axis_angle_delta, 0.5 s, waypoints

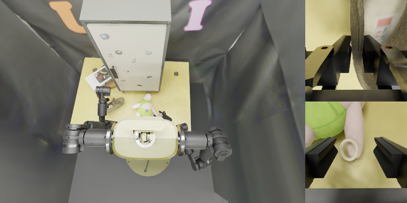R 266 -82 64, 52 39 -76, 60 -80 0, 51. L 324 415 84, -10 11 -99, -75 -66 0, 14. Camera -47 -27 1421, 31 -1 -95, 2 -100 1

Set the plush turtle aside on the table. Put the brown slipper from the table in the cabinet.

right position: -0.4 -0.1 0.1; rotation: -0.51 0.53 0.67 0.9; gripper: 5.2
left position: 0.0 0.0 0.0; rotation: -0.65 0.49 -0.58 0.1; gripper: 0.0
